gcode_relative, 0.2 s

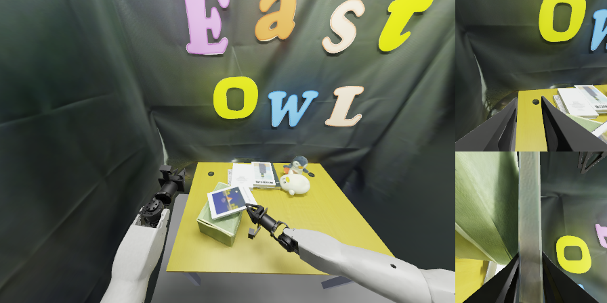R 495 -41 223, 69 72 -8, 5 6 100, 29. L 576 288 396, 99 -10 -8, -10 -99 0, 35. Base. Camera 154 59 845, 79 1 -61, 1 -100 0

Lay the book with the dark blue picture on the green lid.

T1 G91 G1 X-16.2 Y10.6 Z-15.3 A0.3 B0.7 C0.8 S0.0
T2 G91 G1 X0.0 Y0.0 Z0.0 A0.0 B0.0 C0.0 S35.9
